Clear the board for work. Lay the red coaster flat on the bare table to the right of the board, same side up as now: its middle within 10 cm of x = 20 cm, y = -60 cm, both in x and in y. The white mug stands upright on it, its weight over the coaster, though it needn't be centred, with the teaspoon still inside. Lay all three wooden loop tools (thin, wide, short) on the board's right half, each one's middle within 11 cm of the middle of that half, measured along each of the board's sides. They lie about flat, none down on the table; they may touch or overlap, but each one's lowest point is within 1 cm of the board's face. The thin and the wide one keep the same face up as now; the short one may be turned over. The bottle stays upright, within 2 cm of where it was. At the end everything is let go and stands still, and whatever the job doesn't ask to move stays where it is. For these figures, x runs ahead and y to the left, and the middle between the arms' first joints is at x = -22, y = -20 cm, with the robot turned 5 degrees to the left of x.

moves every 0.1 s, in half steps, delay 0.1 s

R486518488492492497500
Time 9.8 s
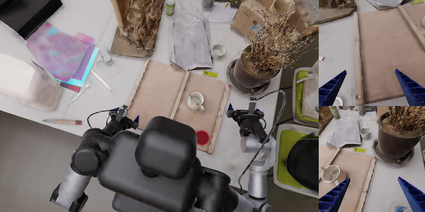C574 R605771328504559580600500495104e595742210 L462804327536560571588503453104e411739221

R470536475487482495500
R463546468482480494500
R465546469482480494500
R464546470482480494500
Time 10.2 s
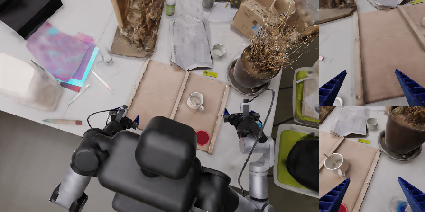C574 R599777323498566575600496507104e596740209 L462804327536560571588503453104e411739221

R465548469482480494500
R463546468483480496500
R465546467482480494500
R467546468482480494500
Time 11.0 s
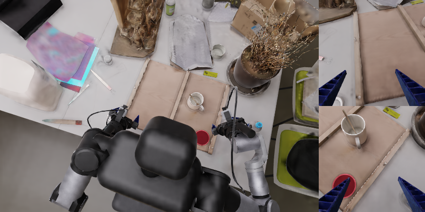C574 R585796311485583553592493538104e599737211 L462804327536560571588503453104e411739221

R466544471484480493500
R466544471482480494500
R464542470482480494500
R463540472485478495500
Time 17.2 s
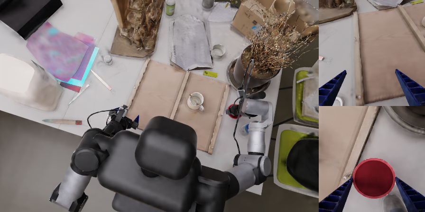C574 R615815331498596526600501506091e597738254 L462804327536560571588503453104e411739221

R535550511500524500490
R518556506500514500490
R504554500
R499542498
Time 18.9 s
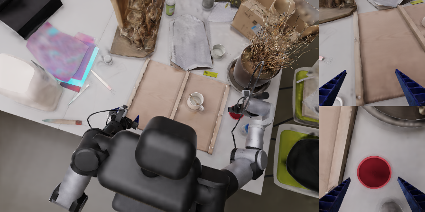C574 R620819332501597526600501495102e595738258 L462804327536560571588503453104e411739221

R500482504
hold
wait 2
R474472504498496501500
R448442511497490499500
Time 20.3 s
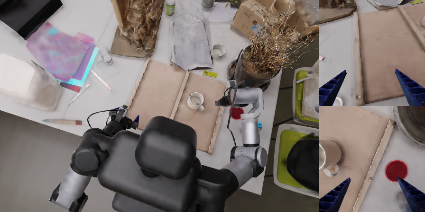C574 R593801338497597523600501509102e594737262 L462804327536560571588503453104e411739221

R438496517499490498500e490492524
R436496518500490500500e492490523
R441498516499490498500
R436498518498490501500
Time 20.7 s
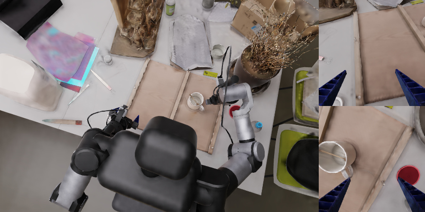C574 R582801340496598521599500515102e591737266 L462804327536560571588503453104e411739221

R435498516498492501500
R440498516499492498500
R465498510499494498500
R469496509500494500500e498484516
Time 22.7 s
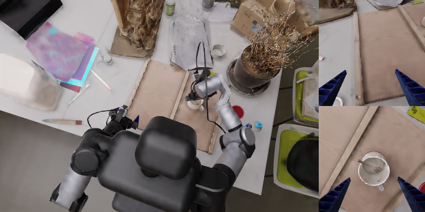C574 R556801346494598518597501525102e583733278 L462804327536560571588503453104e411739221

hold
hold
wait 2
R498524501
R496548502
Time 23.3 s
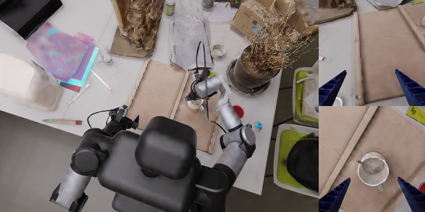C574 R556802347494598519597501525102e582733278 L462804327536560571588503453104e411739221

R496562495
R498562496
R500554496
R500544496
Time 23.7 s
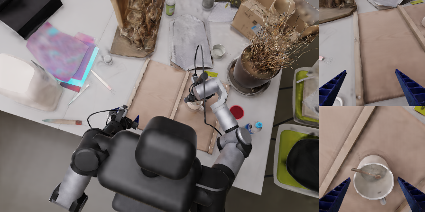C574 R556813348494598519597501525102e580736277 L462804327536560571588503453104e411739221

R500524496497498499465
R498510496498498501465
R497502499500500500479
R500500500500500500485
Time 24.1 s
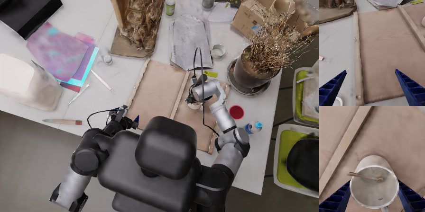C574 R556817347494598518597501526084e578738277 L462804327536560571588503453104e411739221

R499500498500500500485
R499502498500500500485
R502488499
R504472498
R514452498
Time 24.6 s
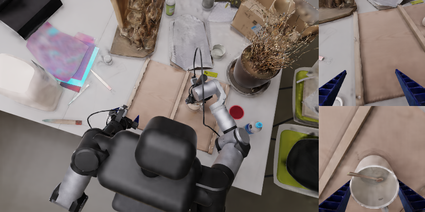C574 R556816346494598518597501526084e579737277 L462804327536560571588503453104e411739221

R522440502
R517462504
R502484506
R499494503
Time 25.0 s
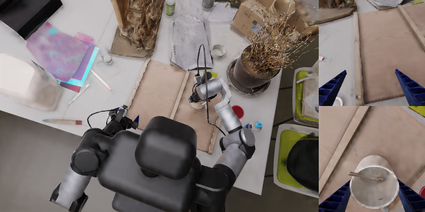C574 R559808346495598518597501526084e583735276 L462804327536560571588503453104e411739221

R499496503
R500496504
R500496504
R500496504
hold
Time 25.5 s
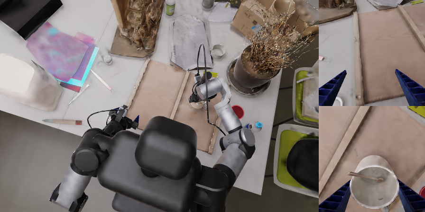C574 R559808346494598518597501526084e583734276 L462804327536560571588503453104e411739221

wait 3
R529500501500498500490
R555500503500496500490
R574500502500498500490
R567502500500496500490
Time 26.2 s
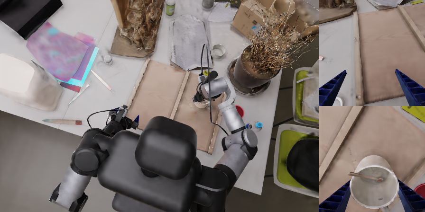C574 R568807347493598518596501529084e586733275 L462804327536560571588503453104e411739221

R569502500500496500490
R568504496500496500490
R571502494499498498490
R568502491500496500490
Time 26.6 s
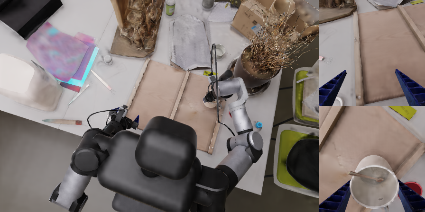C574 R580807347493598518595501532084e590731273 L462804327536560571588503453104e411739221

R570502491
R571502488500498500490
R568504481497496499490
R567502479500496500490
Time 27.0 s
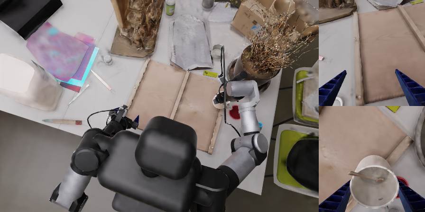C574 R594807345492598518593501536084e593728271 L462804327536560571588503453104e411739221

R565500475500496500490
R564504467
R559506465500496500490
R560508462
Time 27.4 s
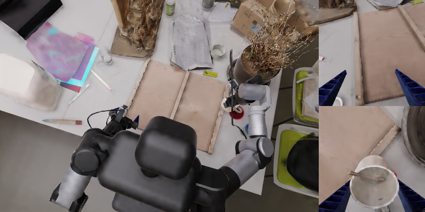C574 R606807340492598518592501540084e597727268 L462804327536560571588503453104e411739221

R558518463498498501490
R555526464497496499490
R539536473
R527542480
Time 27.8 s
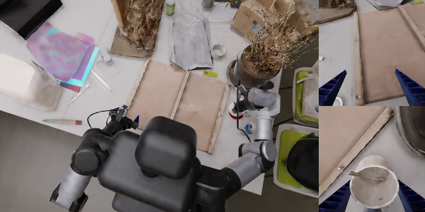C574 R617811334491598517590500543084e599726265 L462804327536560571588503453104e411739221

R511534489
R505524491
R502514495500500500520
R502506495500500500520
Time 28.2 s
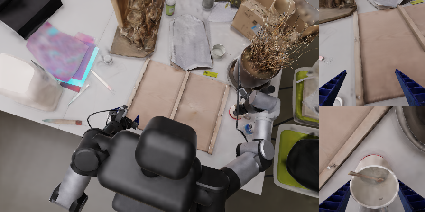C574 R619816332491598517591501542086e598728266 L462804327536560571588503453104e411739221

R502504495500500500514
R502504495
R502504495
R502504495
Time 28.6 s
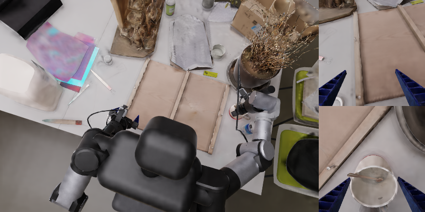C574 R620817332491598518591500543102e598728265 L462804327536560571588503453104e411739221

R502504495
R500486496
R501470497
R501448502
R499434503
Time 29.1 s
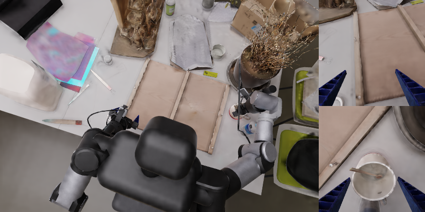C574 R620811331491598517591501542102e600726263 L462804327536560571588503453104e411739221

R500422504
R498416505
R499450507
R499484507
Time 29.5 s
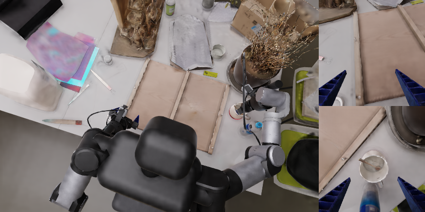C574 R620797331491598518591500542102e604721261 L462804327536560571588503453104e411739221

hold
hold
hold
L475504508495502504460
L450506516490502508460
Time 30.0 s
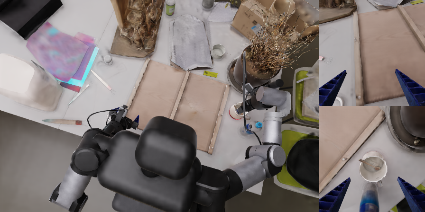C574 R620797332491598518591500542102e604721261 L461805327536562570588503452089e408739223

L439504525489502511460
L441504524489504511465
L442504526489504511478
L439506525489502511492
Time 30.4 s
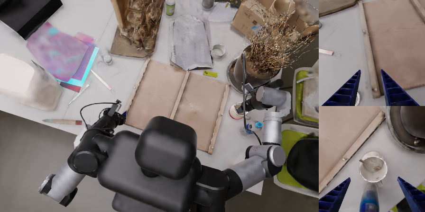C574 R620797332491598518591500542102e604721261 L450806331533569564587505450040e399737231

L438506523489504511500
L437508522488504512500
L436508524488502512500
L439508525489502511500
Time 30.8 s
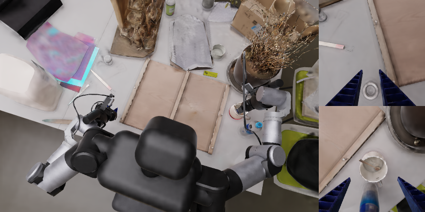C574 R620797332491598518591501542102e604721261 L437808335529577556585506447036e388732242

L438508523489502511500
L436508522489504511500
L436506524490504513500
L436506524488502514500
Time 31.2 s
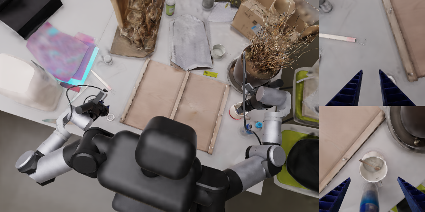C574 R620797332491598518591500542102e604721261 L425810340524584549583508445036e380726252

L438506523488502512500
L436508524489502511500
L436508522489502511500
L436508522489502511500
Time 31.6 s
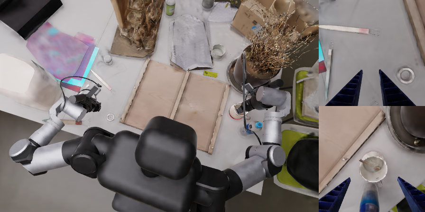C574 R620797332491598518591500542102e604721261 L412811344518590540581509442036e376719263

L436506524488502512500
L437508522487502510500
L438508523489502511500
L437510520488502512500
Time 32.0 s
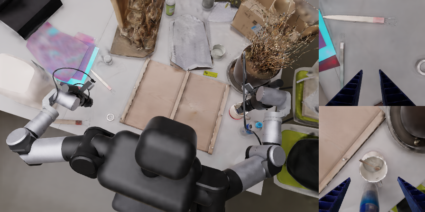C574 R620797332491598518591500542102e604721261 L400813348512594532579510439036e375715272

L439510521487502510500
L437512522489502511500
L464508513494500507500
L470510510493500505500
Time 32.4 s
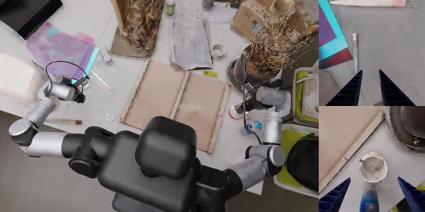C574 R620797332491598518591500542102e604721261 L387815352505597524577511437036e376715281

L466512512492502506500
L462510513492500508500
L479506507
L485508506
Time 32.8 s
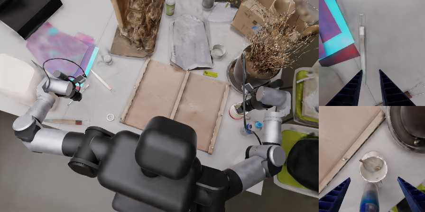C574 R620797332491598518591500542102e604721261 L381817354502598519576511436036e377716285

L483510505496500502500
L484510504
L489508505498500501500
L490508502
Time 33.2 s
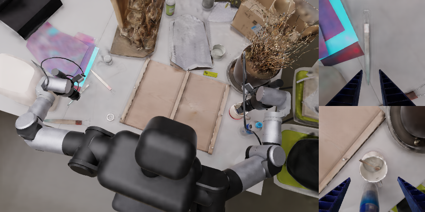C574 R620797332491598518591500542102e604721261 L378818356501598518575511435036e378718287

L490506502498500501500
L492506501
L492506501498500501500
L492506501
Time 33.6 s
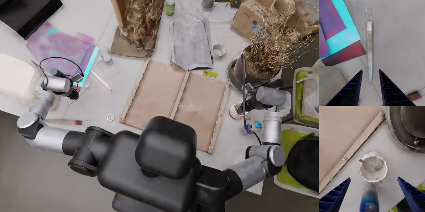C574 R620797332491598518591500542102e604721261 L376819356500599517575511435036e379719288

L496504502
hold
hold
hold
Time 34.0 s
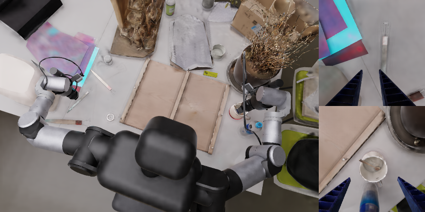C574 R620797332491598518591500542102e604721261 L375820357500599516575511435036e380720289

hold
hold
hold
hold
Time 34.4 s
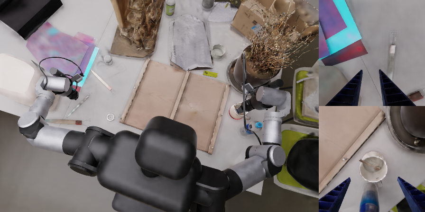C574 R620797332491598518591500542102e604721261 L375820356500599516575511435036e379719288

L503504477498500496500
L507508454497502493500
L508508445496502491500
L508508447498502490500
L508522456498502490500
